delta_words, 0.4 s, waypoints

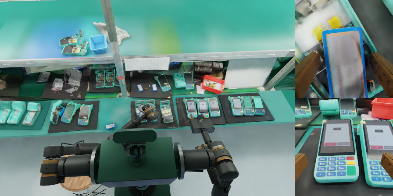R 361 1094 542, -6 36 93, 100 0 6, 72. L 36 1138 572, 16 94 30, 89 0 -46, 47. Camera 1179, 0 85 53, 100 0 0

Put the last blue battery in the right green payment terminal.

R right 0 close 1 L left 17 up 62 near 6 tipaway 1 cw 6 tipright 1 open 1
